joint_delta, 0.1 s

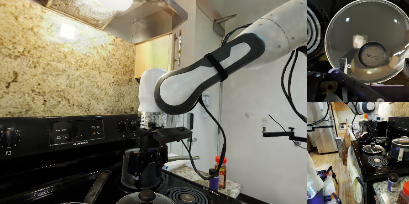R joints 6 6 3 -118 0 125 24, 564 81 106, 0 0 -100, 26 97 0, 88. Camera 340 505 349, 46 -89 1, -89 -46 5

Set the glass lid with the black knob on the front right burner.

R501531501491498538503500
